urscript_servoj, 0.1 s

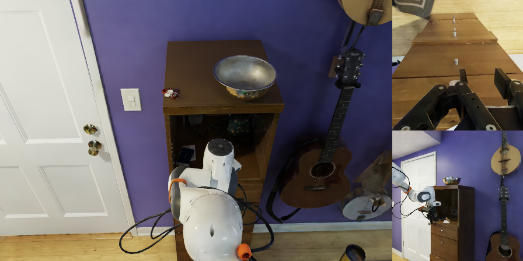R joints 0 -18 -5 -147 0 138 -6, 459 -40 241, 16 2 -99, -3 100 2, 40. Camera -207 2 1199, 74 2 -68, 3 -100 0
servoj([-0.0054, -0.3196, -0.0955, -2.5588, 0.0030, 2.4028, -0.1095])
rq_move(138)

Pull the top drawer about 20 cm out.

servoj([-0.0097, -0.2582, -0.1160, -2.5444, -0.0001, 2.4813, -0.1526])
